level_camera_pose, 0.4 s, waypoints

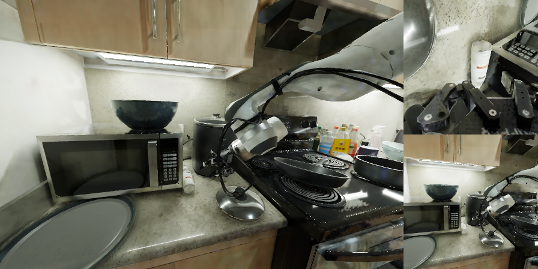R 30 281 517, -69 67 27, -72 -67 -19, 57. Camera 335, 1 21 98, 100 -3 0
R508570379431567527428433481057

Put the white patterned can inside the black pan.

R490589382430566527429432482058
